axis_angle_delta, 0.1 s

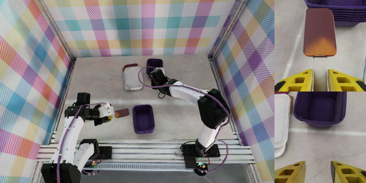R 412 -84 120, 69 6 -72, 6 -100 -2, 31. L 173 204 150, 25 -60 -76, -97 -22 -14, 16. Camera -159 26 947, 52 2 -85, -1 -100 -4

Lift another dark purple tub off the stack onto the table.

right position: -8.3 -0.6 2.6; rotation: -0.27 -0.20 -0.94 5.3; gripper: 2.6
left gripper: 0.0
